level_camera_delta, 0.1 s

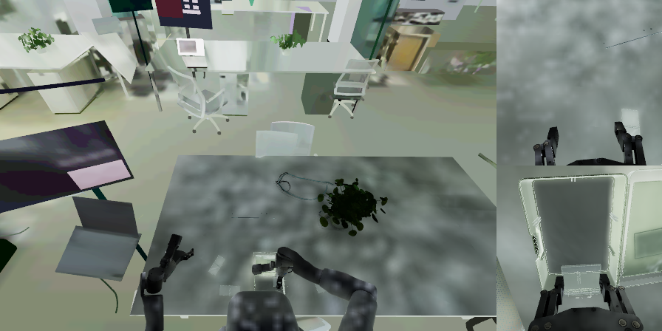R 179 1283 436, 0 100 0, 1 0 100, 46. L -288 1119 526, 20 58 79, 97 1 -25, 72. Camera 1358, 2 71 70, 100 -2 0

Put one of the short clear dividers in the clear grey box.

R499521500499499499494
